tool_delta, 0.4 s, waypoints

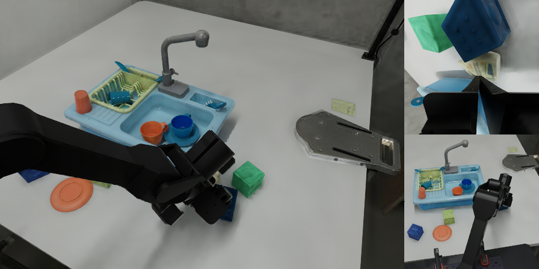R 4 510 328, 22 81 55, -70 52 -49, 0. Camera 569, 1 73 68, 100 -2 0

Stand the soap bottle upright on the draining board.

R500489502502499500500
